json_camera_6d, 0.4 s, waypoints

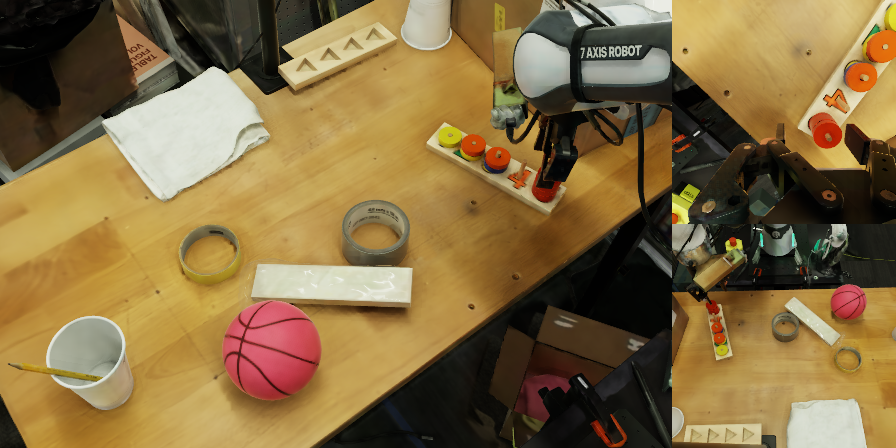R 280 -81 989, -3 59 81, 12 -80 59, 59. Camera 876, 0 -56 -83
{"arm": {"position": [0.280, -0.081, 0.989], "rotation": [-0.993, -0.109, 0.048, 0.117, -0.802, 0.586], "gripper": 0.059}}

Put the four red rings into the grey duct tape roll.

{"arm": {"position": [0.305, -0.093, 1.003], "rotation": [-0.993, -0.097, 0.063, 0.116, -0.820, 0.560], "gripper": 0.058}}
